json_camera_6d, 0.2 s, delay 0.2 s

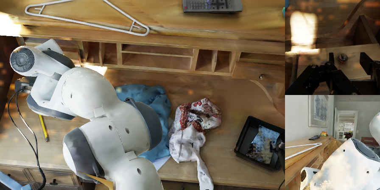R -336 -106 1430, -2 -2 100, -99 -14 -2, 46. Camera 1352, 0 -56 -83
{"arm": {"position": [-0.336, -0.106, 1.430], "rotation": [-0.137, 0.990, 0.022, -0.990, -0.137, -0.021], "gripper": 0.046}}

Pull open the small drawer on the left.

{"arm": {"position": [-0.334, -0.115, 1.455], "rotation": [-0.136, 0.991, 0.020, -0.991, -0.135, -0.023], "gripper": 0.045}}
